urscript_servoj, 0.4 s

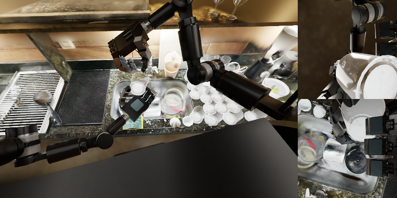R joints 164 -87 -88 -60 -121 -108 136, 466 -77 349, -13 -42 -90, -52 -74 42, 33, tips -112 -66 130, -102 -103 129, -78 -122 129, -56 -141 123. L joints -115 -77 -12 69 91 -31 -111, 438 -55 263, -7 -8 99, -5 -100 -8, 56, tips -107 55 138, -132 141 132, -94 144 135, -66 158 127. Torso joints 119. Base. Head -14 57. Camera 40 -17 767, 53 -13 -84, -24 -97 0
servoj([2.8603, -1.5157, -1.5411, -1.0462, -2.1159, -1.8936, 2.3790]) # right
rq_move(181) # right
set_thumb([-0.112, -0.066, 0.130]) # right
set_index([-0.102, -0.103, 0.129]) # right
set_middle([-0.078, -0.122, 0.129]) # right
set_ring([-0.056, -0.141, 0.123]) # right
servoj([-2.0091, -1.3493, -0.2175, 1.1987, 1.5818, -0.5485, -1.9395]) # left
rq_move(129) # left
set_thumb([-0.107, 0.055, 0.138]) # left
set_index([-0.132, 0.141, 0.132]) # left
set_middle([-0.094, 0.144, 0.135]) # left
set_ring([-0.066, 0.158, 0.127]) # left
set_torso([0.119])
set_base([0.000, 0.000, 0.0000])
set_head([-0.2479, 0.9994])

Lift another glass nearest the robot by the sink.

servoj([2.8352, -1.4946, -1.5110, -1.1301, -2.0970, -1.9545, 2.4148]) # right
rq_move(183) # right
set_index([-0.102, -0.104, 0.130]) # right
set_middle([-0.079, -0.122, 0.129]) # right
servoj([-2.0094, -1.2838, -0.2298, 1.2399, 1.5621, -0.5711, -1.7472]) # left
rq_move(133) # left
set_middle([-0.093, 0.143, 0.134]) # left
set_base([0.000, 0.000, -0.0006])
set_head([-0.2475, 0.9982])
